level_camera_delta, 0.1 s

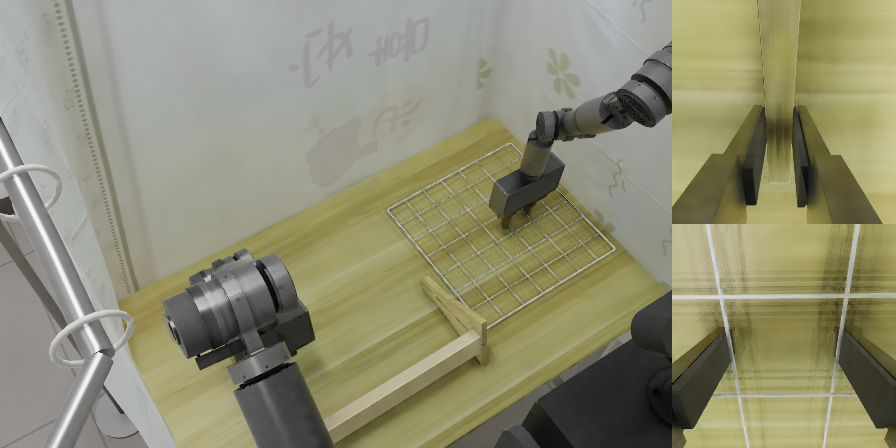R 393 1341 930, 2 100 0, 85 -1 52, 52. L -106 1315 547, 14 96 -24, -85 -1 -52, 12. Camera 1364, 0 83 56, 100 0 0

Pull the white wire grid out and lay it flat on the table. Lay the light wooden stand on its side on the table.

R499505499500500501487 L501499500500501500488
